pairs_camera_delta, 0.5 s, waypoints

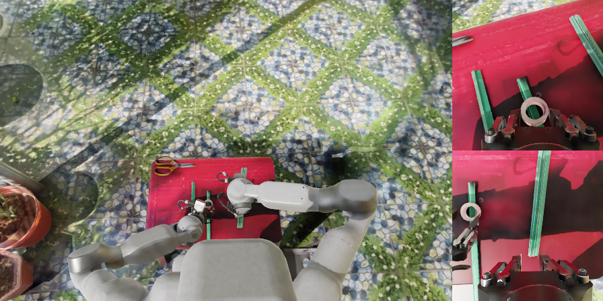R 49 261 1250, -1 42 91, 100 -3 2, 25. L -85 252 1384, 17 -14 98, 95 30 -13, 41. Camera 1387, 1 -42 -91

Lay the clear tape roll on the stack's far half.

R: position x=+0 y=+0 z=+0 rotation rx=+0.0 ry=+0.1 rz=+0.0 grip=+1 | L: position x=-6 y=-3 z=-17 grip=+20
